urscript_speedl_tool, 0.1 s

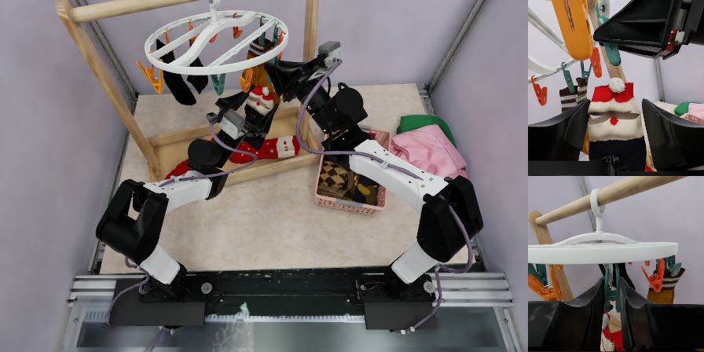R 0 510 565, -59 -42 69, 67 22 71, 18. L -29 598 545, 62 -53 58, 77 24 -60, 71. Camera 955, -4 88 48, 100 4 0

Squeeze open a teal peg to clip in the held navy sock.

speedl(in_tool([0.000, 0.000, 0.000, 0.00, 0.00, 0.00]), a=5) # right
rq_move(255) # right
speedl(in_tool([-0.015, 0.002, 0.024, -0.05, -0.02, 0.02]), a=5) # left
rq_move(75) # left
